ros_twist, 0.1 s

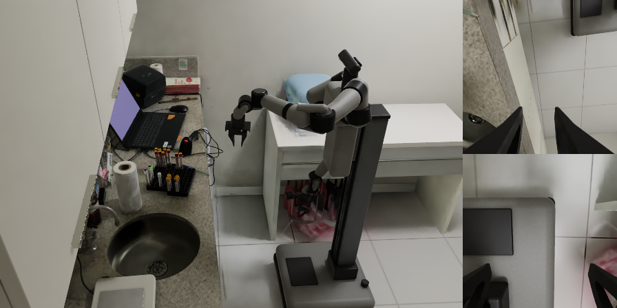R 134 -187 -426, 30 0 -95, 0 -100 0, 89. L 503 107 231, 0 1 -100, -99 13 0, 29. Base. Camera 637 1630 1224, -6 -82 -56, -100 7 0

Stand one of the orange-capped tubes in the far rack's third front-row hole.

right_twist: {linear: {x: 0.000, y: 0.000, z: 0.000}, angular: {x: 0.00, y: 0.00, z: 0.00}}
right_gripper: {position: 0.089}
left_twist: {linear: {x: 0.000, y: 0.000, z: 0.000}, angular: {x: 0.00, y: 0.00, z: 0.00}}
left_gripper: {position: 0.028}
cmd_vel: {linear: {x: 0.053, y: -0.005}, angular: {z: 0.00}}
